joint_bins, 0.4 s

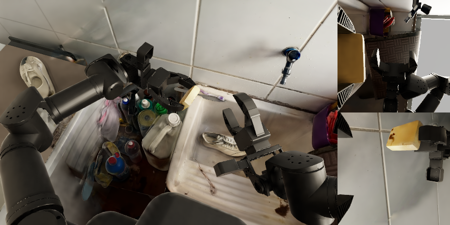R joints 41 -142 -29 -146 -41 31 -60, 454 -33 221, 78 62 4, 2 -8 100, 86. L joints 111 127 103 -85 75 -4 -72, 453 78 165, -22 -98 -3, -97 22 8, 78. Camera 106 32 751, 43 15 -89, 32 -95 0

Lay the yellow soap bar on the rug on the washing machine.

88 134 107 122 77 140 168 230 119 107 124 120 116 144 128 100
